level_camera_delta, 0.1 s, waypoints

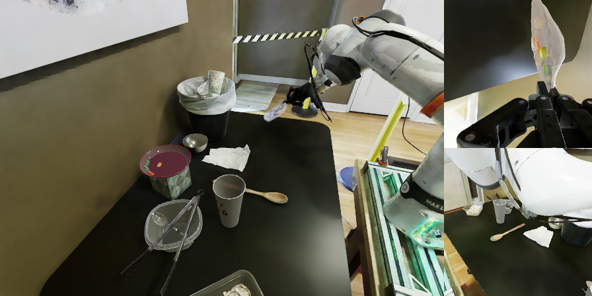R 343 530 1128, -75 62 22, -62 -78 8, 6. Camera 645, -1 60 80, 100 2 0

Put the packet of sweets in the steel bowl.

R488486473502499493494
